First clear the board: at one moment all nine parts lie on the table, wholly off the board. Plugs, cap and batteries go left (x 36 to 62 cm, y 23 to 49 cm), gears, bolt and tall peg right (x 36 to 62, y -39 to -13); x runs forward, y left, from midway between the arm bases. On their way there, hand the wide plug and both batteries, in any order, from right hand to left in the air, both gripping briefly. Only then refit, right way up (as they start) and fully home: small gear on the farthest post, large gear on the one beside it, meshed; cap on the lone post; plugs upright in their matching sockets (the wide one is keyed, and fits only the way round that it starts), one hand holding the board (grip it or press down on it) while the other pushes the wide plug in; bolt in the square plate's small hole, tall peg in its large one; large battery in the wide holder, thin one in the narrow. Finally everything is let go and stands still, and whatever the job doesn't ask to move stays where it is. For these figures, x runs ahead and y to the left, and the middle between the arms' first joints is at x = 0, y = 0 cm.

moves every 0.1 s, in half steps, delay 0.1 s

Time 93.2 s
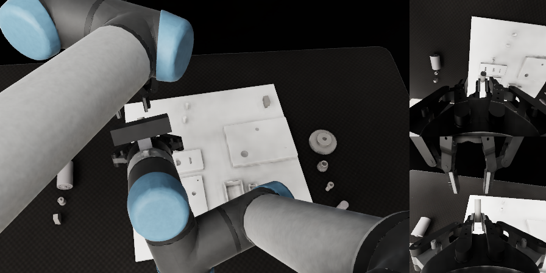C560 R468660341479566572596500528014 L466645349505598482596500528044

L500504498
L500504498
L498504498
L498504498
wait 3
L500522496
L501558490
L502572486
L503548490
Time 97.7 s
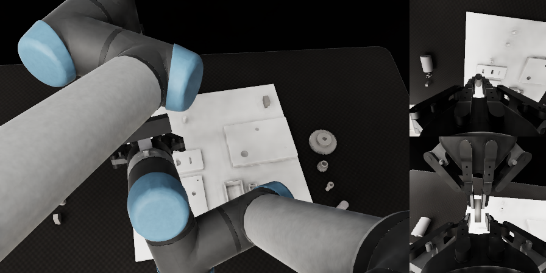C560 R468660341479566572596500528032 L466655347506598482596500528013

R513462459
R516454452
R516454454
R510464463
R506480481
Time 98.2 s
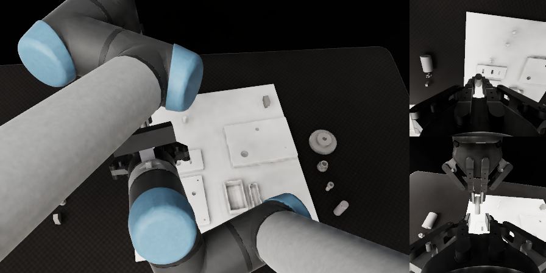C560 R471652331479566572596500528032 L466655347506598482596500528013

R503490490
hold
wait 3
R512506514
R543522547496502498500
R590548591493504495500
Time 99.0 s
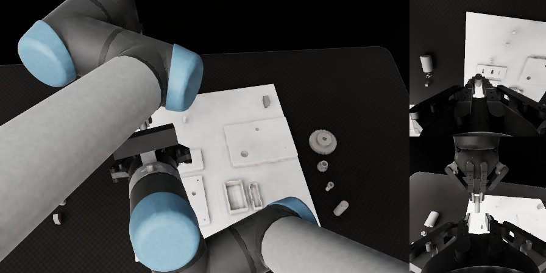C560 R474652333479566572596500528032 L466655347506598482596500528013

R638568627491506495500
R680582642492506497500
R709584638494506499500
R721582619496504500500
R710572594498504502500
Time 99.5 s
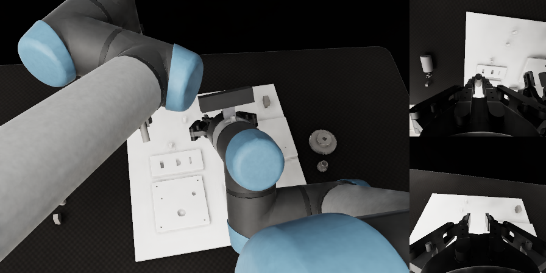C560 R513669362484571569597499524032 L466655347506598482596500528013

R676558563
R617536536500504502500
R554516517
R513504506
hold
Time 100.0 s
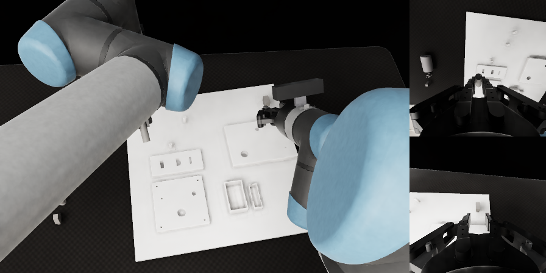C560 R537677370484571569598500522032 L466655347506598482596500528013

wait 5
L485506506496500502490
L449524520486504502490
L397550534473506505490
L348574540461508503490
L311590534452508498490
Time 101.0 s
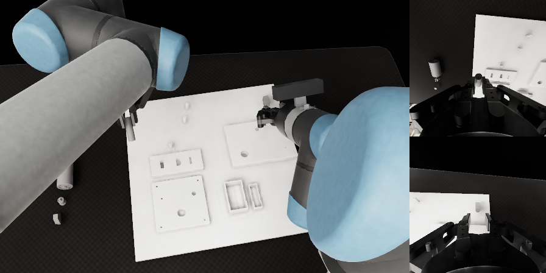C560 R537677370484571569598500522032 L451663352502595468597506525013

L292596519447510490490
L291594499448508484490
L311584483452504480490
L346566474462502479490
L402544478476500485490
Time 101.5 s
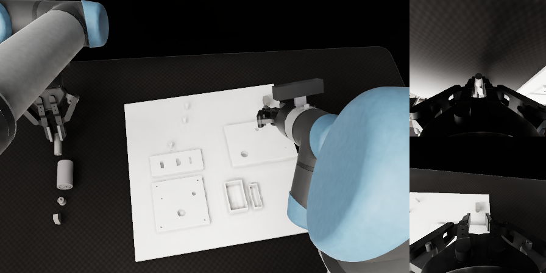C560 R537677370484571569598500522032 L407683351510574434598502518013

L455518489491500493490
L488504499
hold
hold
hold
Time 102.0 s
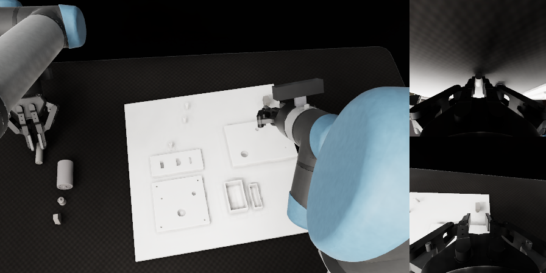C560 R537677370484571569598500522032 L402685350512571431598500517013

L498500500
hold
hold
L500502500
hold
hold
L500504500
hold
L500504498
hold
L500504498
hold
hold
L500500500
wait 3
L500500500500500500517
L500500500500500500517
L500500500500500500517
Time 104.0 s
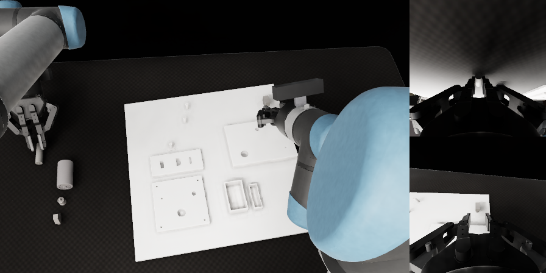C560 R537677370484571569598500522032 L401686350512571431598500517022

L500500500500500500509
hold
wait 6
L499488510
L495476522
L511458525508486503500
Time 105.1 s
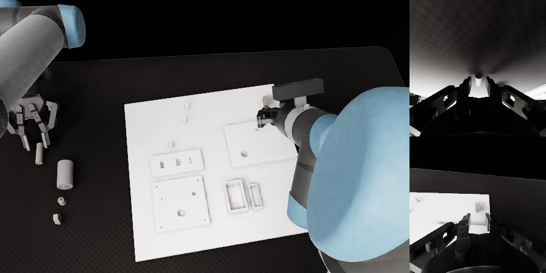C560 R537677370484571569598500522032 L401684351512571431598500517030

L526450521516472504500
L545442509517470506500
L552440502514480504500
L557442493506492503500
L557446493
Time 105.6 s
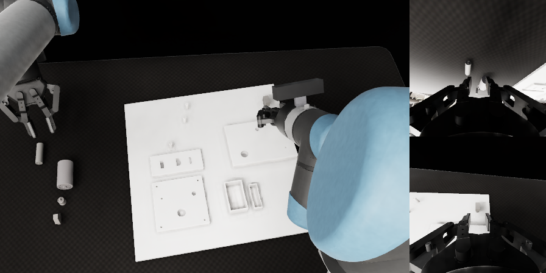C560 R537677370484571569598500522032 L410673353521578441594500533030

L549454492
L543462493
L525476495
L512486497
L502492500
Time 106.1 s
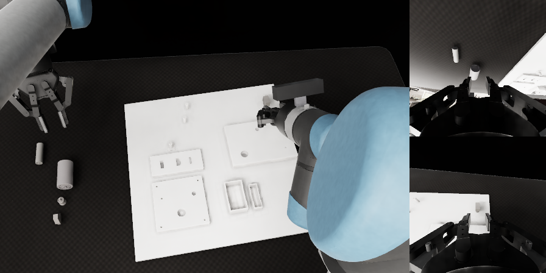C560 R537677370484571569598500522032 L418667352521578440594501533030

L502492500
L502492500
L502494500
L502496500
hold
hold
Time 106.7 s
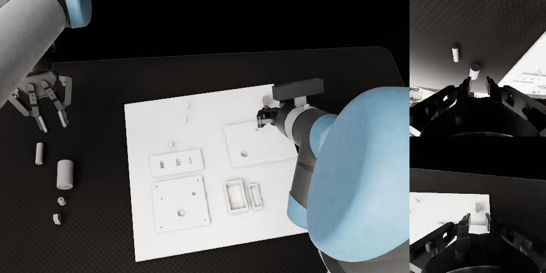C560 R537677370484571569598500522032 L418666352521578441594501533030

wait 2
R498514516
R491544543
R487556555
R490538535
R495512509
hold
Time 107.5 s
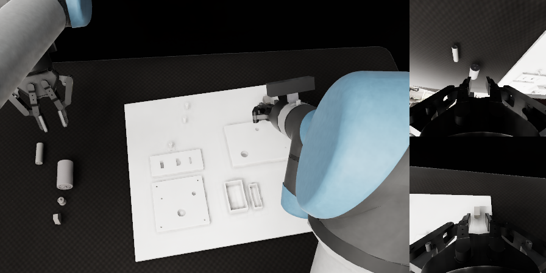C560 R536684377484571569598500522032 L418666352521578441594501533030

hold
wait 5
R500498500500498500469
R500498500500498500469
R500498500500498500469
R500500500500500500484
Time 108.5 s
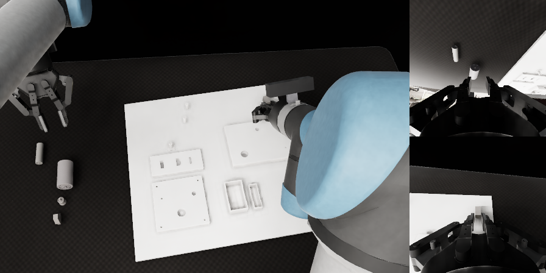C560 R536684377484571569597500523012 L418666352521578441594501533030

R502500500500500500489
R500500500500500500489
R500500500500500500489
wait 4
R500484500
R500468500
R486450496500484500490
R471446492500466500490
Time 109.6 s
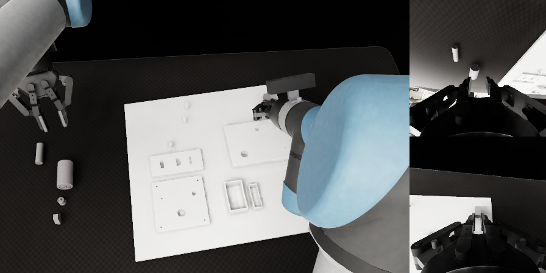C560 R535680377483571568597500524012 L418666352521578441594501533030

R455444489500466500490
R449444488500478500490
R447448488502492500490
R447452488
R455462491
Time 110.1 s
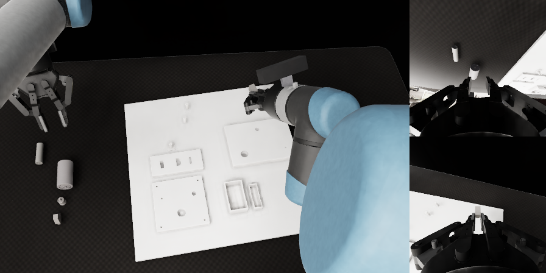C560 R524668374471571565591500540012 L418666352521578441594501533030

R461468491
R478482495
R490490499
hold
hold
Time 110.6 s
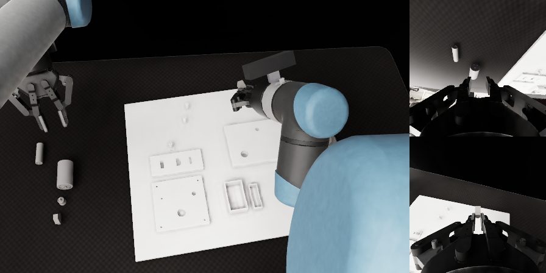C560 R520664373471571565591500541012 L418666352521578441594501533030

R480496502
R428492499498496498490
R354488493498492498490
R289484477496488498490
R249480456498488500490
R236474434500488500490
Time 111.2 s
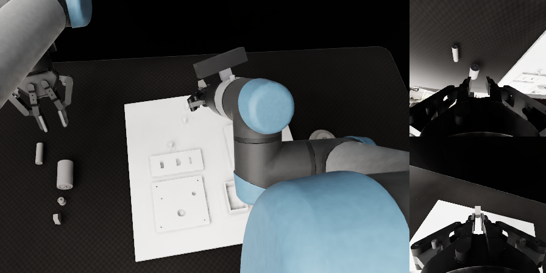C560 R486661369468572562589500546012 L418666352521578441594501533030

R254474418502488502490
R298478417502490502490
R368486440500494502490
R439496473
R485502494
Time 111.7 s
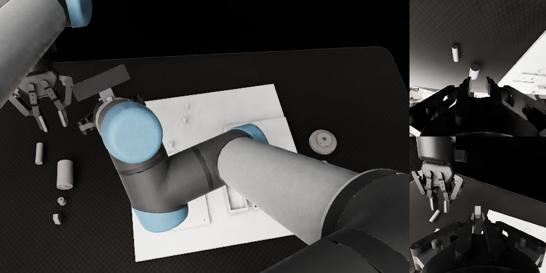C560 R446656355463571561586500552012 L418666352521578441594501533030

R500504500
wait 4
L513490512500496498500
L542466535497488496500
L579436564491478495500
L602418577487472492500
